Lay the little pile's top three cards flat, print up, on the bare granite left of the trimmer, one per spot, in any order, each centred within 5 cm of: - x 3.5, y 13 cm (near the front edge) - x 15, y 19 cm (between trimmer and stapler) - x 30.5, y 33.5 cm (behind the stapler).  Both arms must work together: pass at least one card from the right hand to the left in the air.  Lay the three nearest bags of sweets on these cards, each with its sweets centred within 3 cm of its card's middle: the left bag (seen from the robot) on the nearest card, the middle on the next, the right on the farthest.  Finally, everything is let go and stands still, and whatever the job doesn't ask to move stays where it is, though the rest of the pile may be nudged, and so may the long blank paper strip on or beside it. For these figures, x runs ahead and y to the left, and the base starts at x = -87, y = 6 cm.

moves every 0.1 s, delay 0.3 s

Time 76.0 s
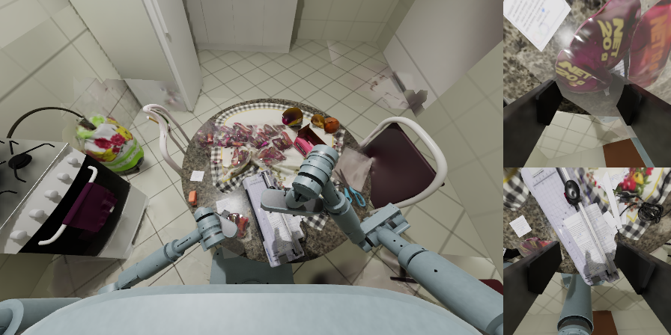C560 R523647290503599514599499486073e580632266 L468693281504600507589499454060e399645229 E500560

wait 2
L500501500
L500503499
L500503499e513501482
L500503500e517501478
L501504499
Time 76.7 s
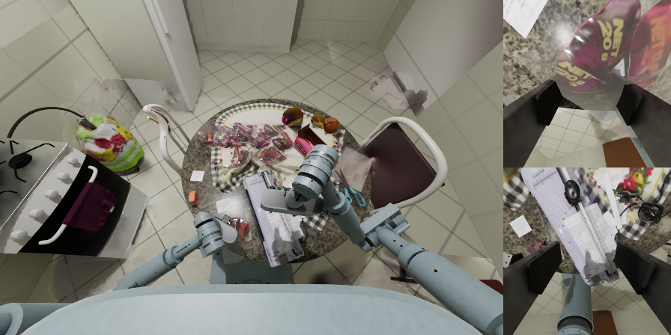C560 R523647290503599514599499486073e580632266 L468693280505600507589499454060e400646225 E500560

L500500500
L500500500
hold
hold
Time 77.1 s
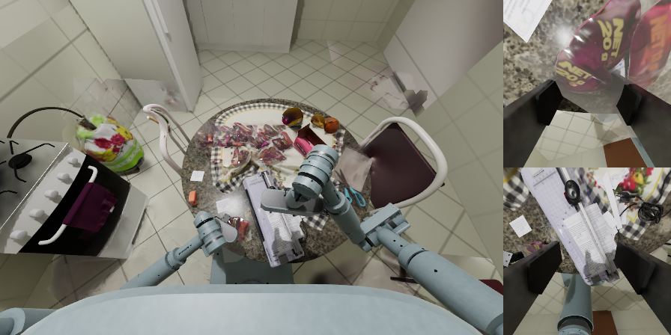C560 R523647290503599514599499486073e580632266 L468693281505600508589499454060e403646221 E500560

L500501500500500500514
L500501500500500500514
hold
hold
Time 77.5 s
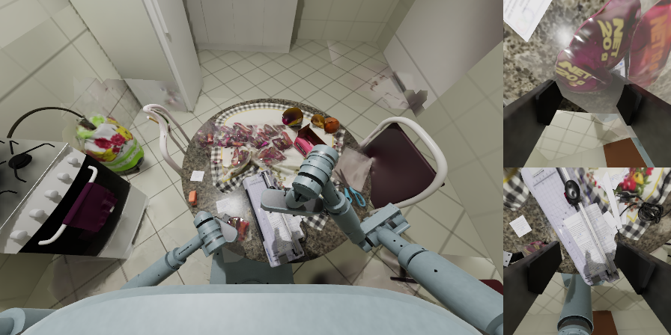C560 R523647290503599514599499486073e580632266 L468693281505600508589499454070e403646221 E500560

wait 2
L500481500
L500462500
L501463519501503499500
L499470540501506498500e518496532
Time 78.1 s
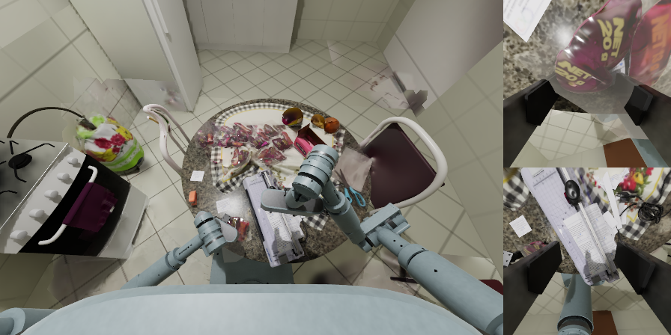C560 R523647290503599514599499486073e580632266 L466691280503600506589500454074e404646223 E500560

L497471548502506499500e516493539
L498470548502505499500
L497470548501505499505
L497470549502505499505
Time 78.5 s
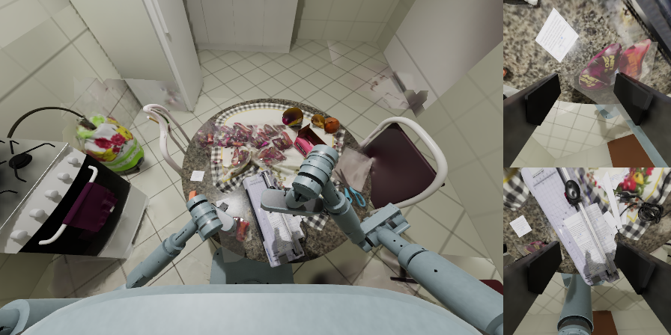C560 R523647290503599514599499486073e580632266 L466677293506600508585499448074e410644234 E500560

L497471548502506499500e495482551
L496470548502506499500e491479553
L495469549502506499500
L495470549502506499500
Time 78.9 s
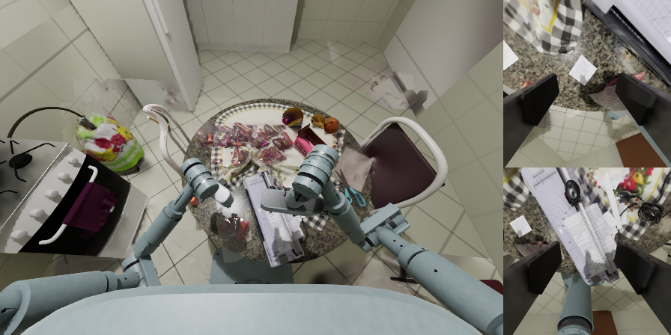C560 R523647290503599514599499486073e580632266 L466664313509599509580498440079e413638253 E500560

L498483528501503499500
L500495507e495495510
Le494498504
hold
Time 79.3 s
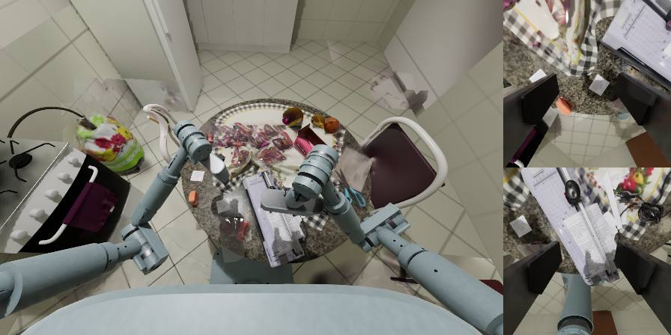C560 R523647290503599514599499486073e580632266 L463653331510599511575500434079e411631269 E500560

hold
hold
L501501502e500499502
L506505510500501500500e502496506
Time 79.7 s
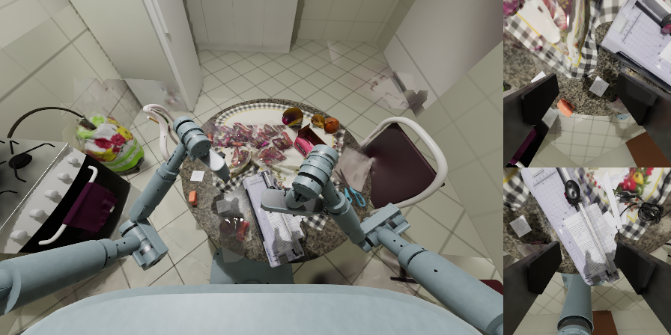C560 R523647290503599514599499486073e580632266 L464653330511599510575498434079e410629271 E500560

L511510521500502500500e505493510
L515513529500503501500e507489515
L518516535500504500500e508486518
L519519540501504500500e509484520
L517522541501504500500e510482520
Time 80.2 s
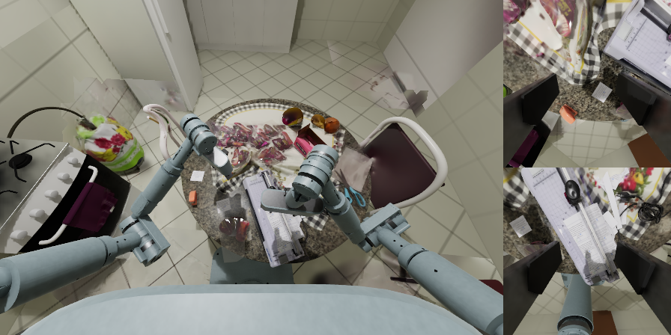C560 R523647290503599514599499486073e580632266 L468658338510599510573499432079e412626275 E500560

L515523541500504500500e510480521
L512523540500503500500e511478521
L510521537501503499500e510479519
L507519533501503500500e509479517
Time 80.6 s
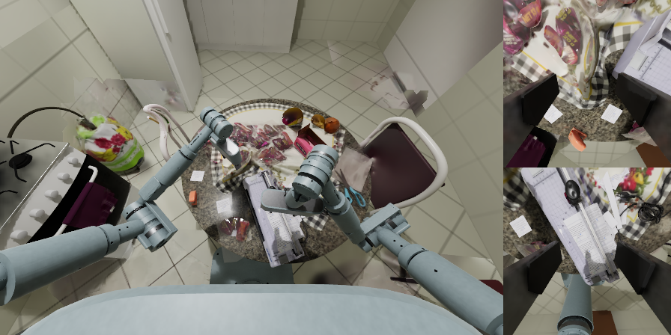C560 R523647290503599514599499486073e580632266 L476667356511599510569500427079e416619283 E500560

L503517528e509480516
L501514523500501500500e507483512
L501510515e505489508
L500506508500501500500e502494504
